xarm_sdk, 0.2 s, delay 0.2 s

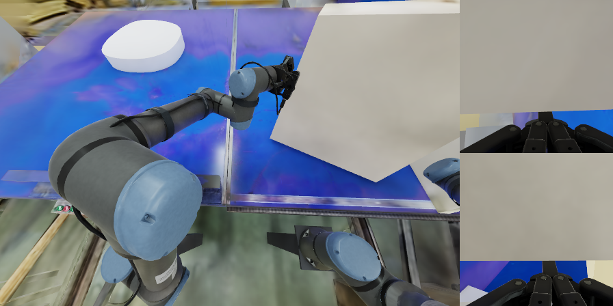R 348 -723 396, 96 -12 -26, 26 -1 97, 0. L 620 -248 376, 60 -73 -33, -31 16 -94, 0. Camera 70 1 749, 47 2 -88, -1 -100 -3
right.set_servo_cartesian([348.2, -723.0, 395.9, 105.0, 1.1, 83.0])
right.set_gripper_position(0)
left.set_servo_cartesian([620.0, -248.0, 376.1, -109.2, -7.5, -138.1])
left.set_gripper_position(0)

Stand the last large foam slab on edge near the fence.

right.set_servo_cartesian([340.6, -734.9, 398.6, 104.9, 1.2, 82.2])
left.set_servo_cartesian([620.4, -271.8, 379.0, -109.0, -7.7, -139.8])
left.set_gripper_position(1)
